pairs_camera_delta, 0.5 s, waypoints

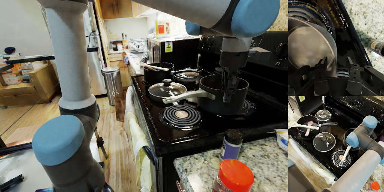R 298 -5 509, 7 89 44, -32 44 -84, 40. Camera 404, -8 -89 -44

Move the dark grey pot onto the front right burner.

position x=-1 y=-2 z=+0 rotation rx=+0.1 ry=+0.1 rz=+0.0 grip=-40
